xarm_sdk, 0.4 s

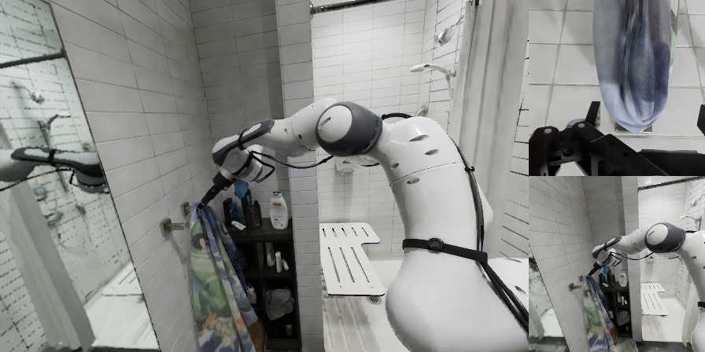R 703 415 441, 23 69 -69, -95 32 1, 85. Camera -165 320 757, 95 -19 -26, -23 -97 -11
arm.set_servo_cartesian([703.2, 414.8, 440.8, 179.5, 46.7, -109.1])
arm.set_gripper_position(850)

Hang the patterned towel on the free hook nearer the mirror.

arm.set_servo_cartesian([710.8, 427.7, 426.6, 179.6, 44.9, -110.0])
